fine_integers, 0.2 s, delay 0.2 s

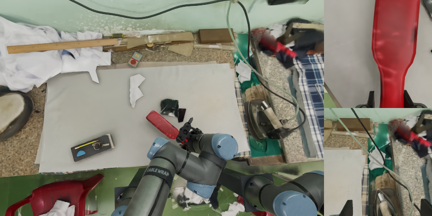R 376 -371 435, 50 -1 -87, -1 -100 1, 88. L 264 44 69, 6 22 -97, 79 -60 -8, 39. Camera 268 184 850, 21 -6 -98, -8 -100 4
37596,-37115,43485,30234,-158,8094,8759,26360,4434,6855,-26610,-13088,-2275,3851

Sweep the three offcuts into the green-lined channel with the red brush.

37598,-37115,43486,30234,-158,8094,8760,26369,4512,5026,-26744,-13111,-1927,47
